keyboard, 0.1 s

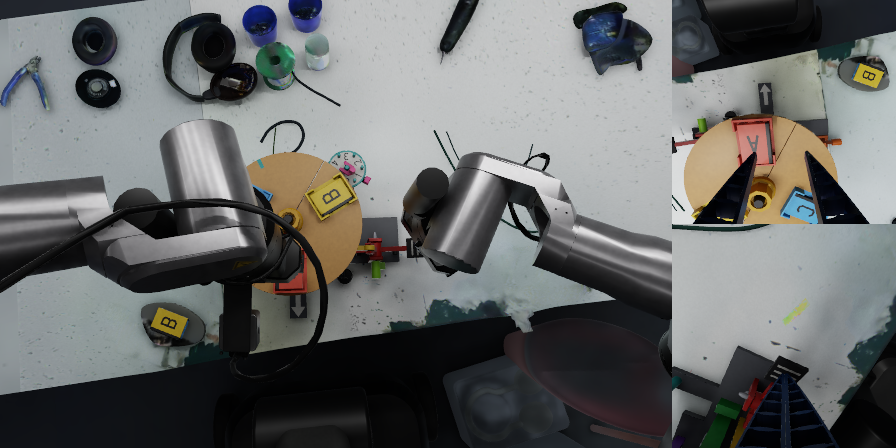R 139 777 94, -2 100 0, 53 1 -85, 0. L -104 652 46, 0 99 -16, -100 0 1, 47. Camera 859, 0 99 17, 100 0 0

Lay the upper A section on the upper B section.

L> d3 x1
